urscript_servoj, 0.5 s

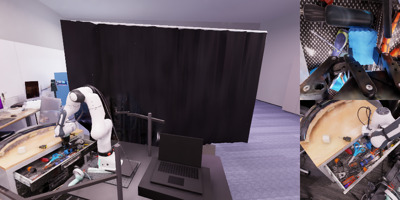R joints 10 13 -9 -147 7 160 -91, 451 -7 -81, 0 1 -100, -99 10 0, 36. Camera -738 932 755, 31 -92 -24, -95 -32 0
servoj([0.1671, 0.2300, -0.1613, -2.5570, 0.1307, 2.7913, -1.5881])
rq_move(145)

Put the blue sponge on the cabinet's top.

servoj([0.1704, 0.0009, -0.1931, -2.4033, 0.0068, 2.4074, -1.2292])
rq_move(255)
